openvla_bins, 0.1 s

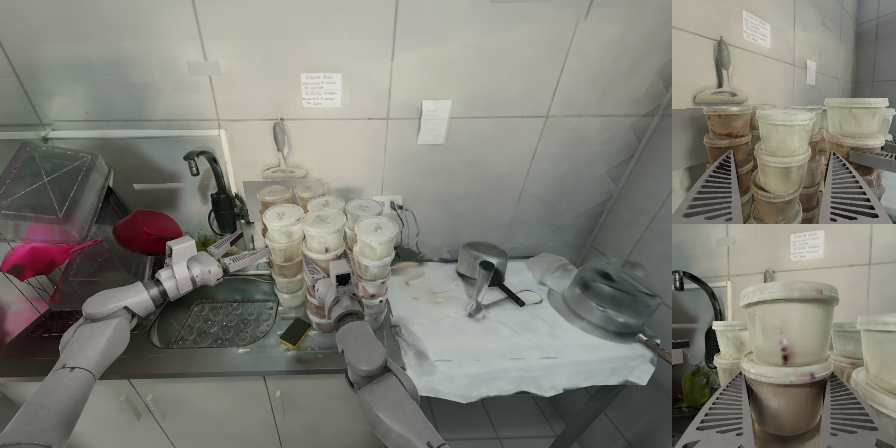R -32 87 759, -25 -48 84, 97 -14 21, 103. L -237 54 768, 66 -38 65, 75 32 -58, 119. Base. Camera 749, -1 -87 -50

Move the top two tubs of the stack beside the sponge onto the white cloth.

128 128 128 128 128 128 180 128 128 128 128 128 128 253 128 128 128
